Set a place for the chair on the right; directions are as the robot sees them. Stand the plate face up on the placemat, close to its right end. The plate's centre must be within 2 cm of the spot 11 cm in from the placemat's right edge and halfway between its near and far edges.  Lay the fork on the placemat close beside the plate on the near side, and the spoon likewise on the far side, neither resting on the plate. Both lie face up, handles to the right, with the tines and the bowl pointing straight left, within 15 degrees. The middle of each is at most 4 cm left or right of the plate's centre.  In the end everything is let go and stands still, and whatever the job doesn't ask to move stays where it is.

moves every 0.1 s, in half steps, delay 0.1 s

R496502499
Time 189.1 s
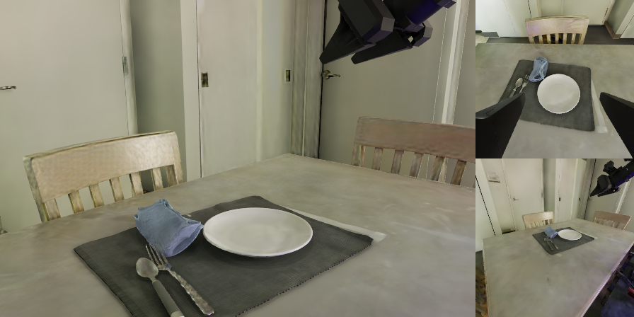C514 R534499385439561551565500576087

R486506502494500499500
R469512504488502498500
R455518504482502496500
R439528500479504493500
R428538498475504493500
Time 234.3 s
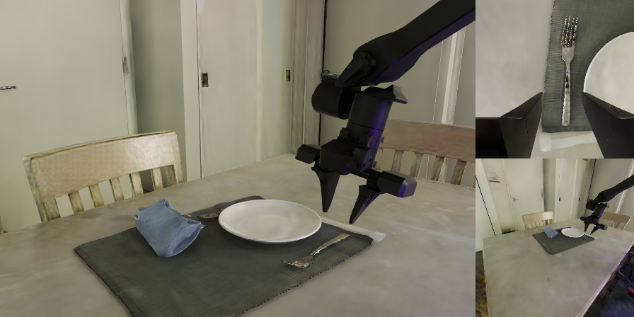C514 R541562397477597495427486567045

hold
hold
hold
hold
hold
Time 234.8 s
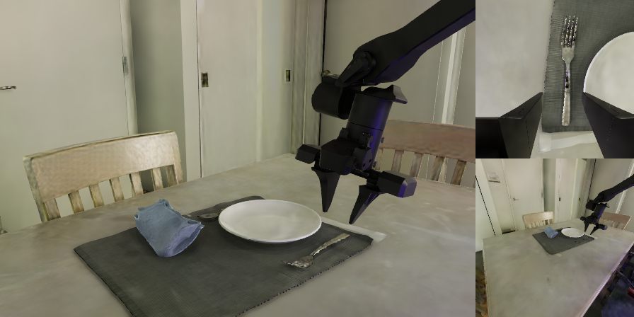C514 R541562397477597495427486567045

done
